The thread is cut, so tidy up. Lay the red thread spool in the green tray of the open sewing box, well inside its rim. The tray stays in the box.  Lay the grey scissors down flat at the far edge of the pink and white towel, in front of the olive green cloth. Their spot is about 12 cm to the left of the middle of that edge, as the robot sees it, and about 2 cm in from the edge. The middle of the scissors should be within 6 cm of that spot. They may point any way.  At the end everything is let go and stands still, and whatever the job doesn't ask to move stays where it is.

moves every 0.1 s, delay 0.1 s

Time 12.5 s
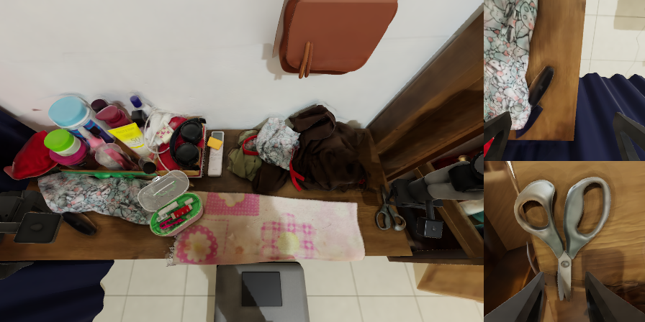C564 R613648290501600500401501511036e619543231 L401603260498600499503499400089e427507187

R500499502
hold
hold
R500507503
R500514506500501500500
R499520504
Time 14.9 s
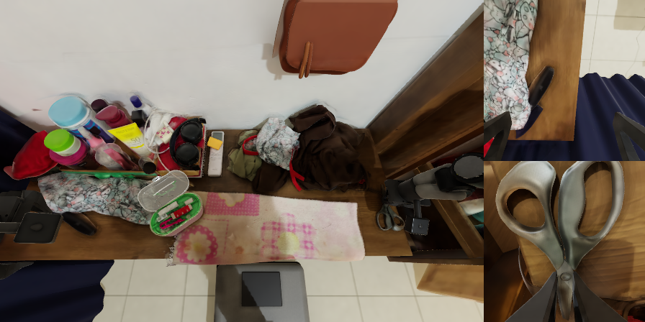C564 R613656293501600501401501513013e617548233 L401602260498600499503499400089e427507187

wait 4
R497486500
R494473500
R480458502
R468448505501497499490
R449457505502495499490
R441473502501494499490
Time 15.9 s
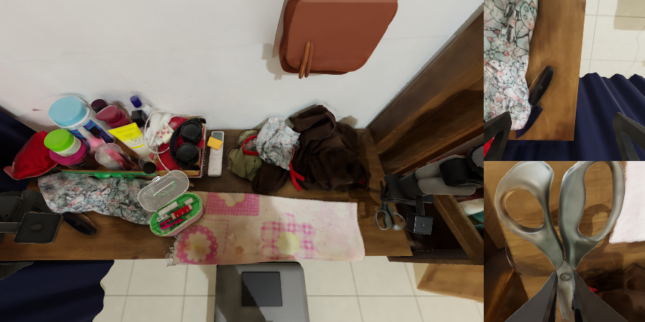C564 R599639292500600500401500510013e618540232 L401602260498600499503499400089e427507187

R436488500500494499490
R433494499500494500490
R429495501501493500490
R430495503502493500490
R430497504501493500490
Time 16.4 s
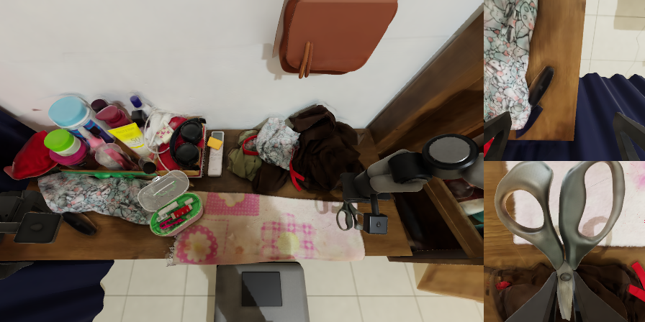C564 R567637291501600500400501502013e612540238 L401602260498600499503499400089e427507187

R429497504500493500490
R429498506501494500490
R430499508501494500490
R432501509500494500490
R430501510500494501490
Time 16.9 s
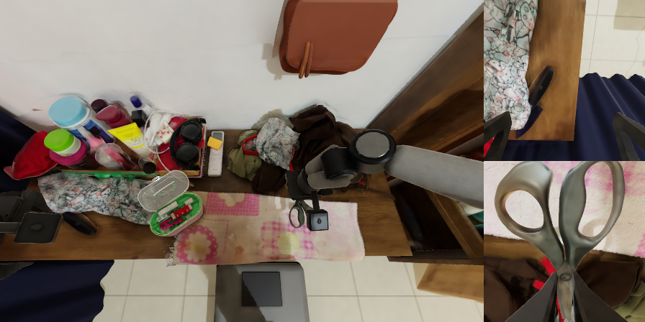C564 R533637294501600500400501492013e596547249 L401602260498600499503499400089e427507187

R428502509500494501490
R428503508500494500490
R430511508500495500490
R432518507501495500490
R450529503500496500490
